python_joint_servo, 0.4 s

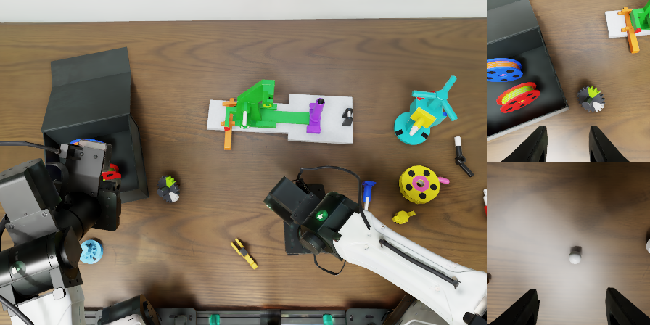R joints 49 85 51 -54 2 47, 166 -72 88, 5 1 -100, 4 -100 0, 44. L joints 19 50 58 -61 19 24, 234 277 260, 65 -10 -75, -16 -99 -1, 27. Camera 42 40 915, 33 2 -94, 0 -100 -2
right.servo_j([0.853, 1.475, 0.895, -0.950, 0.030, 0.818])
right.gripper.move(0.044)
left.servo_j([0.337, 0.880, 1.019, -1.060, 0.336, 0.420])
left.gripper.move(0.027)

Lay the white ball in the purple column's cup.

right.servo_j([0.850, 1.509, 0.834, -0.894, 0.000, 0.835])
left.servo_j([0.335, 0.879, 1.028, -1.070, 0.333, 0.416])
